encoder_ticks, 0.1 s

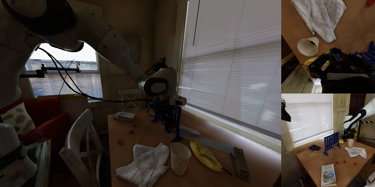R joints -21 34 -8 -100 5 139 3, 609 -327 132, 6 -5 -100, 56 83 0, 31. Camera 196 -511 453, 69 69 -24, 71 -71 0
1810,2434,1955,915,2109,3630,2084,31

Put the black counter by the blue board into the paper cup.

1768,2399,1955,914,2114,3568,2022,0
